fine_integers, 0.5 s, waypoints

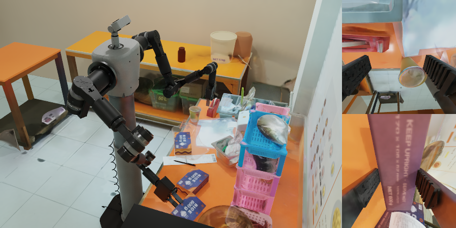R 541 -464 73, 88 -32 -36, 34 -12 93, 53. L 479 419 157, -3 -3 -100, -1 -100 3, 80. Camera 861 -1478 1359, -28 78 -56, 94 34 0
54065,-46446,7307,16592,11722,7942,5292,47924,41947,15737,31106,-198,-434,8000

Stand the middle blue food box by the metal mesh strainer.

54136,-46385,5603,16752,11823,7860,6382,47924,41947,15737,31097,-202,-433,8000
